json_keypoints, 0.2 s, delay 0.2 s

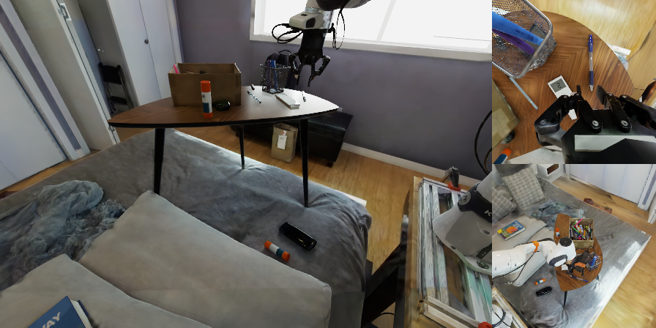R 564 -189 70, 7 -10 -99, -93 -37 -3, 34. Camera 292 564 241, 46 -67 -58, -81 -58 3
{"arm": {"points": [555.1, -177.9, 189.3, 588.9, -179.5, 71.0, 538.9, -199.2, 69.2]}}

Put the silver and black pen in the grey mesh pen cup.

{"arm": {"points": [541.5, -173.1, 187.0, 574.3, -181.1, 68.8, 526.0, -203.9, 69.0]}}
